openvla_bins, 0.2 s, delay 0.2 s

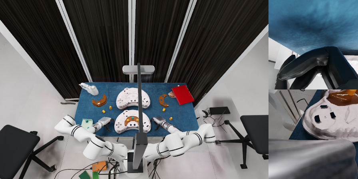R 176 335 1287, -58 68 46, -39 -72 57, 74, tips -19 82 133, -29 141 144, -35 81 101, -52 80 94, -58 82 63. L -205 341 1275, 62 65 44, 35 -73 58, 73, tips 12 78 138, 23 138 149, 29 81 92, 42 77 76, 60 72 74. Camera 1278, 2 -56 -83

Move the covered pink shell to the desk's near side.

126 133 134 131 127 130 199 128 128 128 128 128 128 128 128 128 128 128 128 128 128 128 126 131 134 131 128 129 206 128 128 128 128 128 128 128 128 128 128 128 128 128 128 128
